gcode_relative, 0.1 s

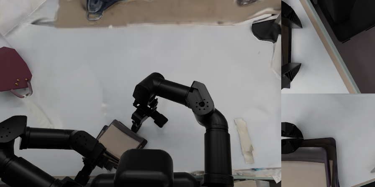R 357 42 14, -32 27 -91, -70 58 42, 0. L 192 202 -1, 0 0 -100, 51 86 0, 76. Camera -18 -4 1198, 44 1 -90, -1 -100 -2

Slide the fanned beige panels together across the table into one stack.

T1 G91 G1 X-1.0 Y2.2 Z-0.4 A0.0 B0.0 C0.2 S0.0
T2 G91 G1 X0.0 Y0.0 Z0.0 A0.0 B0.0 C0.0 S75.2
